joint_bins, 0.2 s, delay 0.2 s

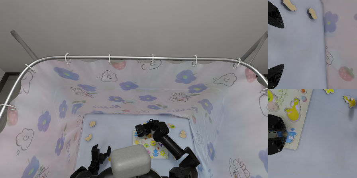R joints -22 -31 45 -100 23 24 76, 352 -55 24, -12 46 -88, 97 26 0, 11. L joints 61 37 -1 -143 32 20 26, 251 230 88, 76 -8 -64, -10 -99 0, 88. Camera 77 -24 1343, 49 1 -87, 1 -100 0

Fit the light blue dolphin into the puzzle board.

128 128 128 128 128 128 128 138 128 128 128 128 128 128 128 242
